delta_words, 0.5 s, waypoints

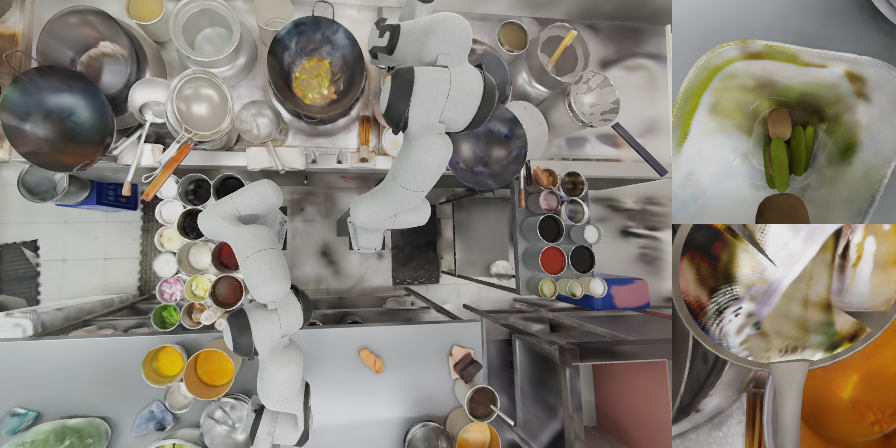R 293 814 700, 0 100 4, 100 0 -1, 11. L -163 929 -651, -1 100 1, -93 -2 36, 13. Camera 1053, 8 99 7, 100 -8 0

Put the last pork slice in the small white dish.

R left 50 down 2 away 6 cw 1 close 11 L left 1 down 70 near 13 tipright 1 open 1
